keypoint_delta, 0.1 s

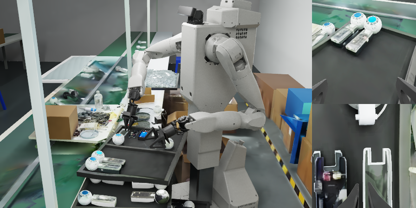R -172 804 1759, -23 90 -38, -96 -14 24, 12. L -36 744 1472, -88 36 -31, -32 1 95, 89. Camera 907, 0 34 94, 100 0 0

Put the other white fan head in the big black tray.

R509485517508501496481497508
